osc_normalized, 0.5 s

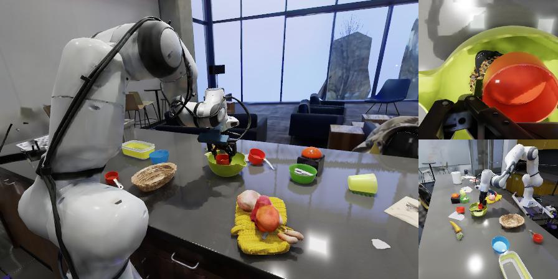R 618 227 91, 17 6 -98, -30 95 0, 73. Camera -37 -377 504, 65 69 -33, 71 -70 -6

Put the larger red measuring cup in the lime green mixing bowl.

[0.000, 0.001, -0.112, 0.000, 0.000, 0.000, 0.25]
